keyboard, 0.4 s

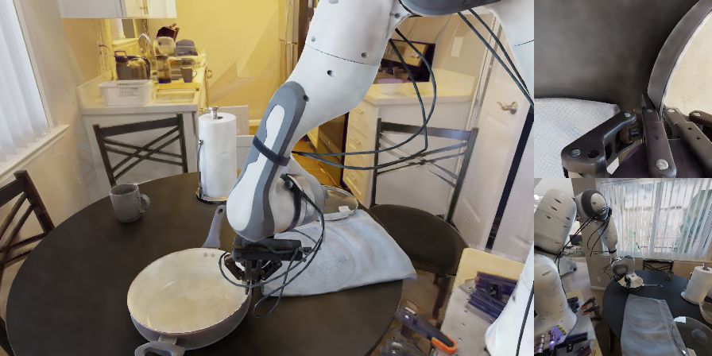R -44 553 609, -14 99 -3, -98 -14 -16, 5. Camera 600, 0 42 91, 100 1 0

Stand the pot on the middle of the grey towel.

> a1 r15 x5
